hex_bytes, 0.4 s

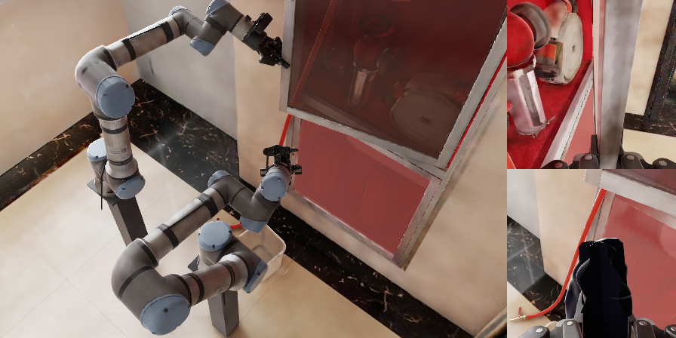R 101 1316 1019, 14 65 74, 99 -16 -5, 36. L 116 1114 1315, 79 47 -40, -45 0 -89, 15. Camera 2253, 0 79 61, 100 0 0

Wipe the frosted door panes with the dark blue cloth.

A158F278677A80080FFFF800800800800800800FF2
